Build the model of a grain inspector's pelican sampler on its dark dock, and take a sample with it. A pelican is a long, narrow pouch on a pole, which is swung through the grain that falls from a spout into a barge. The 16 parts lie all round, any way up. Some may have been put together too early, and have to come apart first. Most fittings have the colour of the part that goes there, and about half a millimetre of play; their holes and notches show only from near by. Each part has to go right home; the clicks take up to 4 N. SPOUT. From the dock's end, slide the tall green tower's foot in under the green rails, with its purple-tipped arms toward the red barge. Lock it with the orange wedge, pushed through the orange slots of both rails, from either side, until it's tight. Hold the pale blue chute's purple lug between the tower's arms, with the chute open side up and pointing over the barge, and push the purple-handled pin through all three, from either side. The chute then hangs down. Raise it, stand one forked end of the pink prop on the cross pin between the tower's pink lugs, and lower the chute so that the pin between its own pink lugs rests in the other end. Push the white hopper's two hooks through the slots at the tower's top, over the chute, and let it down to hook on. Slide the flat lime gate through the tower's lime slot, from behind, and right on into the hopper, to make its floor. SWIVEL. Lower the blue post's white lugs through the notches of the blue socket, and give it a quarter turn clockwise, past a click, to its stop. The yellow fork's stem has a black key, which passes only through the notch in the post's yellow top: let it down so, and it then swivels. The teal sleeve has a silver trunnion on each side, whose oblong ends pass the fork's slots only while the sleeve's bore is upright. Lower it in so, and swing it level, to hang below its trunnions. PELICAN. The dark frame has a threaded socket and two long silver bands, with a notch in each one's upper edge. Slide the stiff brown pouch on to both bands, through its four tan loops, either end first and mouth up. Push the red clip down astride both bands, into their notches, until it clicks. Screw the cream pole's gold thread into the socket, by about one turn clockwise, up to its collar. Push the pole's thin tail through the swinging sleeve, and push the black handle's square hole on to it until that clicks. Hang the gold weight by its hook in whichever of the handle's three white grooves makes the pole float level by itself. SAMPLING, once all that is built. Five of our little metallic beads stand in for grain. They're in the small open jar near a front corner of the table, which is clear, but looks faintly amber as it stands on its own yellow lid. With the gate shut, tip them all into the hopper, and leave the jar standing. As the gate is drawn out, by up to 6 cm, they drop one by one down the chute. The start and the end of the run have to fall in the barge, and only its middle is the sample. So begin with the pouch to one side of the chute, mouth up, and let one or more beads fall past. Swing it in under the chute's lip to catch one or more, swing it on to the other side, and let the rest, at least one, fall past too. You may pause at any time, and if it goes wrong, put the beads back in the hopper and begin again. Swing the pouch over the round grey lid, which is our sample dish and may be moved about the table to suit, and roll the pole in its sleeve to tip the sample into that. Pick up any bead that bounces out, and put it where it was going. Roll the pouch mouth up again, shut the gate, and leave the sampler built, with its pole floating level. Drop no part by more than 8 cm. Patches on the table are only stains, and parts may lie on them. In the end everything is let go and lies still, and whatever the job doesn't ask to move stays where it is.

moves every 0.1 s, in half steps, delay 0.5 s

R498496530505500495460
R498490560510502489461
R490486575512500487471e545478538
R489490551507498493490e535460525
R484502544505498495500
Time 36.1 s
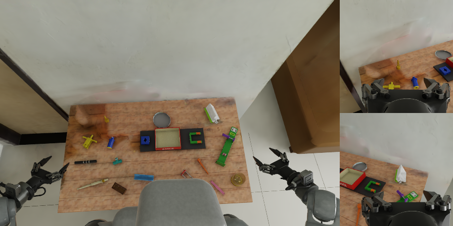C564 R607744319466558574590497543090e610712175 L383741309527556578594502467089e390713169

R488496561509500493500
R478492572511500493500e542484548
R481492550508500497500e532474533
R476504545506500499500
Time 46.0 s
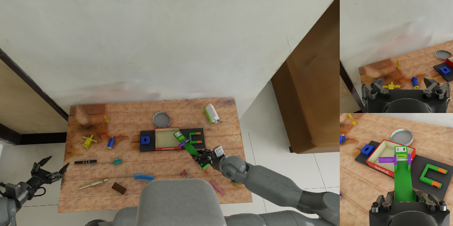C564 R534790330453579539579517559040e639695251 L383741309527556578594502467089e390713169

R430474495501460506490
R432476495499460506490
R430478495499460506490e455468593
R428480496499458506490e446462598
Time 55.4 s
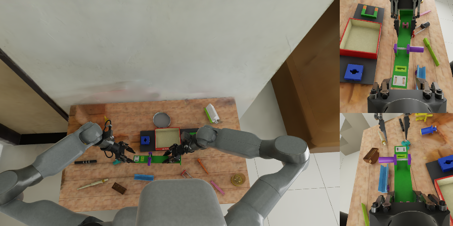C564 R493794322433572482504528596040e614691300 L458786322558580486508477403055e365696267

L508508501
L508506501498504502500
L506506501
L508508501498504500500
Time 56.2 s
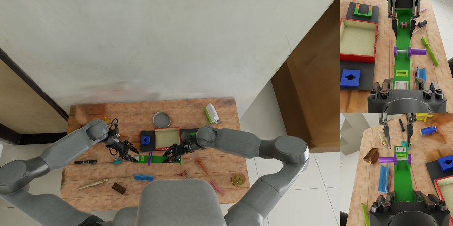C564 R493794322433572482504528596040e614691300 L462789323556580480502474403051e369695276

L506504503498504500500
L506506501
L506506503500502502500
L504504501
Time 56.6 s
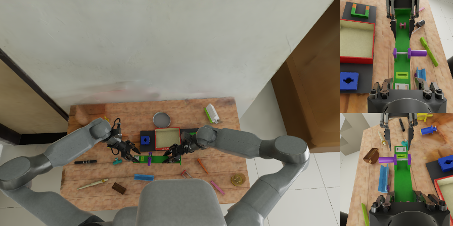C564 R493794322433572482504528596040e614691300 L464790323556580477499473404051e371695279

hold
hold
hold
L504508499
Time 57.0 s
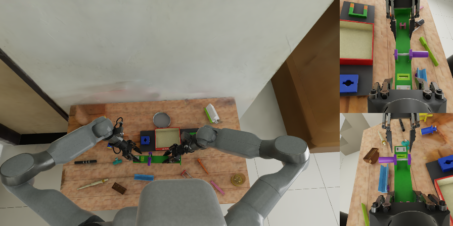C564 R493794322433572482504528596040e614691300 L465791323555580475497472404051e373694281

L509514495
L511516491
L511514491
L511512493498502498500
L511510493
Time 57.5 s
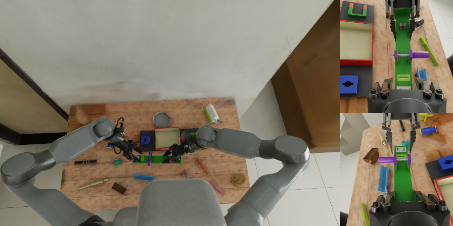C564 R493794322433572482504528596040e614691300 L466791323555580475497472404051e373694282

L509510495
L509508495
L507508495e507492509
L507508495e507490511
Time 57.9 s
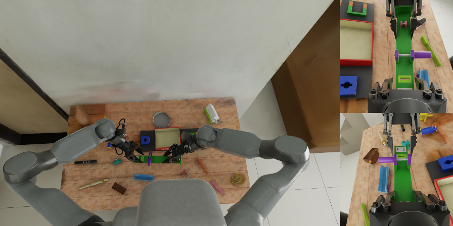C564 R493794322433572482504528596040e614691300 L467794323554580475497472404051e374695283

L505504497
L506504497
L508504497
L509506495
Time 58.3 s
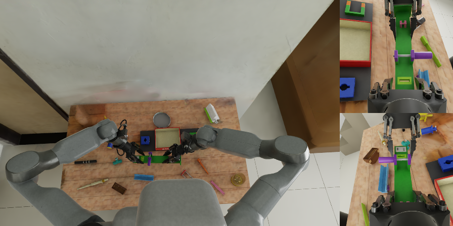C564 R493794322433572482504528596040e614691300 L469796322555580475496472404051e375696284

L509508493
L509508493
L509508493
L509508495
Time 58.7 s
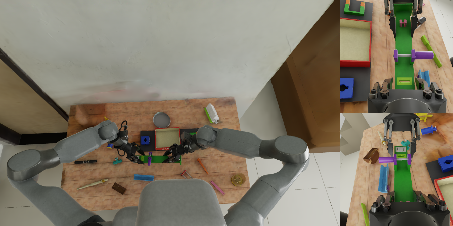C564 R493794322433572482504528596040e614691300 L470798322555580475497472404051e375695286

L507504495e507492509
L503500496e505490507
hold
hold
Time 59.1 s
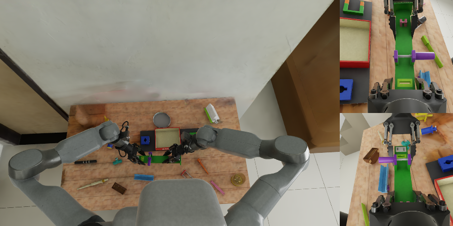C564 R493794322433572482504528596040e614691300 L471799321555580475497472404051e376696286

hold
hold
L502498498500502500460
L502498498500502500460
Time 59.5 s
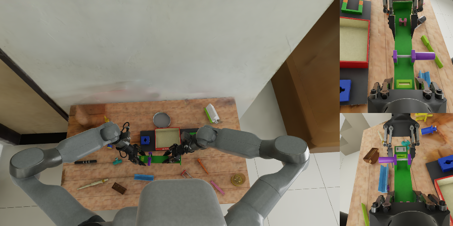C564 R493794322433572482504528596040e614691300 L471800320555580475497472404051e377695287

L502500500502500500460
L502500500500500500461
L502498498500500500461
L502498500500500500461
hold
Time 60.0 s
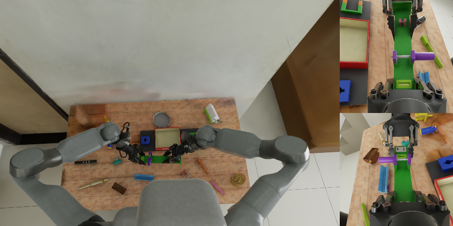C564 R493794322433572482504528596040e614691300 L471800320555580474496472404040e377695287

hold
R500500500500498500514
R500500500500498500508
R500500500500500500506
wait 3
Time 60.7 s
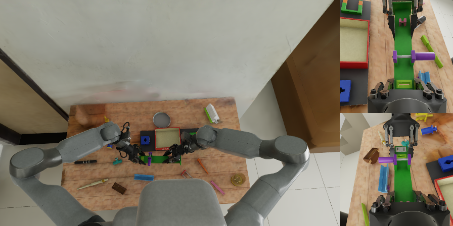C564 R493794322433572482504528596040e614691300 L471800320555580475496472404040e377695287

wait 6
R512486504
R523474507
R536460515
R544454516
R528470514
R511488510
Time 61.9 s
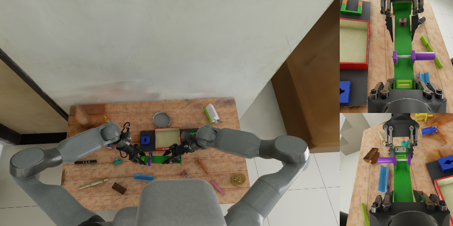C564 R493794322433572481504528596047e614691300 L472800320555580474496472404040e377695287

hold
hold
R520472501504506499500
R538444503508512499500
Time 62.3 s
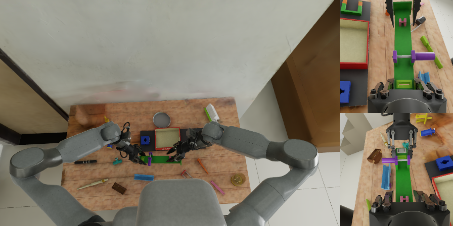C564 R500787323433572481503528596047e619688295 L472800320555580474496472404040e377695287

R557448510514520502500
R569470511516526502500
R556488504510522501500
R554488503510522501500
R566490507514526500500
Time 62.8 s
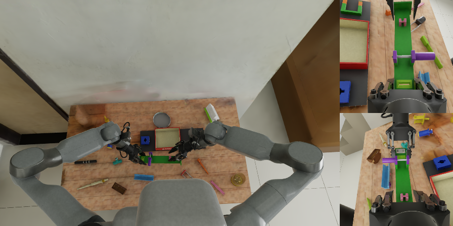C564 R503783323433573484506527596047e622687290 L472800320555580474496472404040e377695287

R554492505510522501500
R554492503510522501500
R566492507514524500500
R554492505510520501500
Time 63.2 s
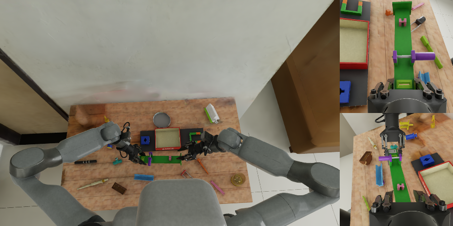C564 R514778324432573500520519596047e633688271 L472800320555580474496472404040e377695287

R552494505508520501500
R554496507510522501500
R552496507510522501500
R534498503506514501500
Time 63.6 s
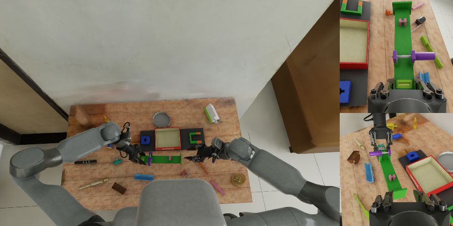C564 R526777325434573516534510594047e638693252 L472800320555580474496472404040e377695287

R522510501504508501500
R518518502504506501500
R518522498502506500500
R516520498502506500500
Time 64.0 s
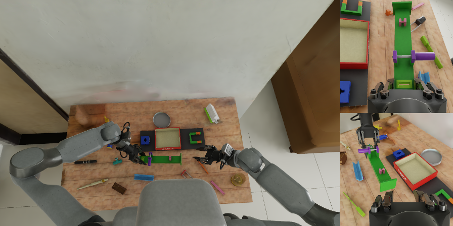C564 R536776326437571530546504589047e639699234 L472800320555580474496472404040e377695287

R514518500
R510516499500504500500
R510512501
R508512499500504500500
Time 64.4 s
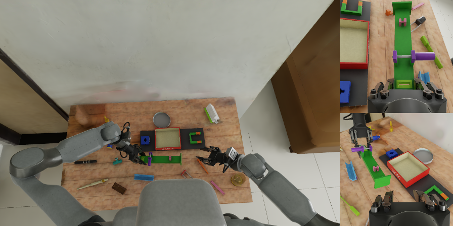C564 R540777327438570536551501586047e638702226 L472800320555580474496472404040e377695287

R510512501
R510512499500504498500
R508508501
R502504498e502488502
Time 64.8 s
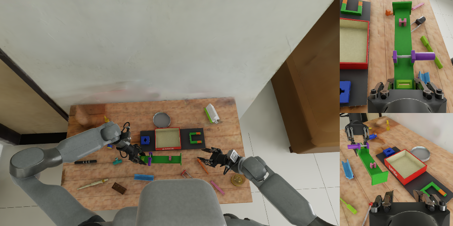C564 R542780327439569538553500585047e638702224 L472800320555580474496472404040e377695287

Re501488504
hold
hold
hold
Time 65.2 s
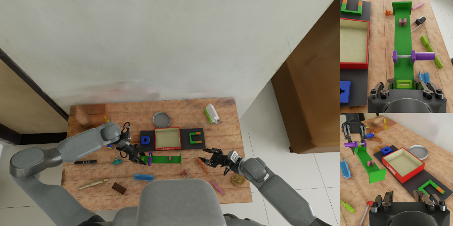C564 R543781327440569540555500584047e638702223 L472800320555580474496472404040e377695287

hold
L483458508
L466414516
L458390525
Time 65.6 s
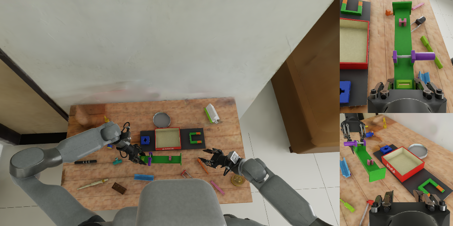C564 R544782326440570540555500583047e638701223 L472800320555580474496472404040e377694287

L459390523502502500490
L459402523510512503490
L458412527515518508490
L469442522519524511490
L477472519523530511490
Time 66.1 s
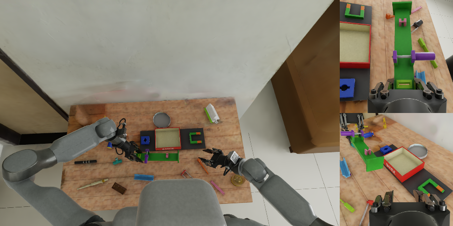C564 R544782327440570540555500583047e638701223 L467789322555580474496471404040e374690284

L485490510520532513490
L486494510520532513490
L484496514520532513490
L482496516520530515490e517462510
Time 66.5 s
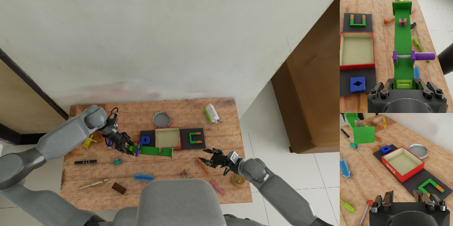C564 R544782327440570540555500583047e638701223 L458771327549584475488478403040e372682279

L483494518518528515490e519458511
L483494520518528515490
L488496515513518510490
L490496513511516510490
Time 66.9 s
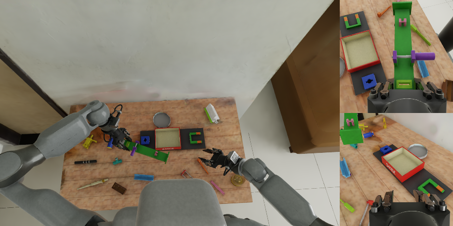C564 R544782327440570540555500583047e638701223 L454768331536591480468492406040e374677280

L487494518513520512490
L489494519513520512490
L489494519513520510490e516468504
L489492521513520510490e518466504
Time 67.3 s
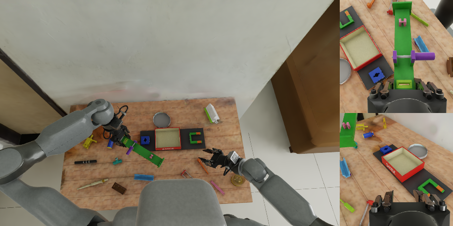C564 R544782327440570540555500583047e638701223 L451767335524596487451500413040e376671282

L485490524513520512490
L492496513507512507490
L494496511507510507490
L491492519511514510490
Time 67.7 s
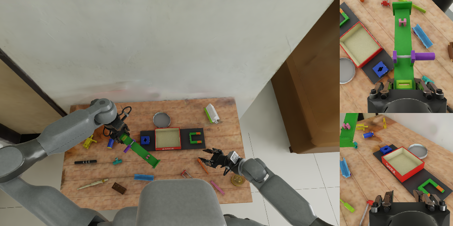C564 R544782327440570540555500583047e638701223 L448765339516598492441504419040e378668283

L493488525513518512490
L496492518509514509490e516476504
L498494516509512507490e516476502
L493492519511514510490
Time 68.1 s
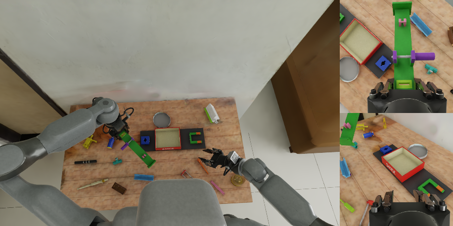C564 R544782327440570540555500583047e638701223 L446764343509600499431506428040e381663283

L493488523511516510490
L495490520509514509490
L497490520509514509490
L499490522509514509490
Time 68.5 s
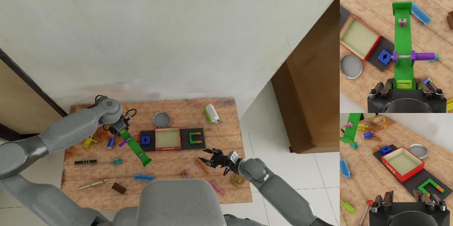C564 R544782327440570540555500583047e638701223 L445762348503600507423507436040e383660284

L499486524511514510490
L499486524511514510490
L503480535515522512490
L506474547518528515490
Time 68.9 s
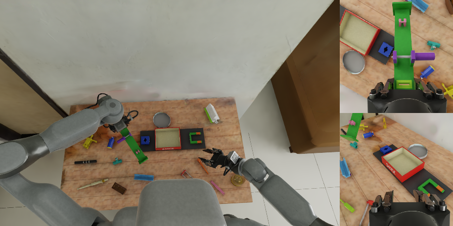C564 R544782327440570540555500583047e638701223 L444759352498599513418506443040e384657284

L511470550520530517490
L513468550520528517490
L521468551520530515490
L525466552520530515490
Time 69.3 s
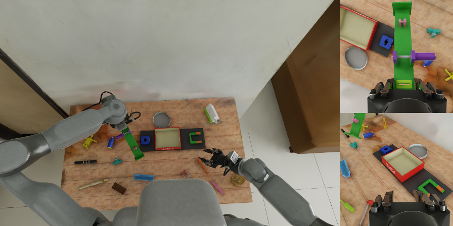C564 R544782327440570540555500583047e638701223 L443756359493597523411504455040e386655285

L523474535515522512490
L521484523509516507490
L517486521507514505490
L517486521507512505490
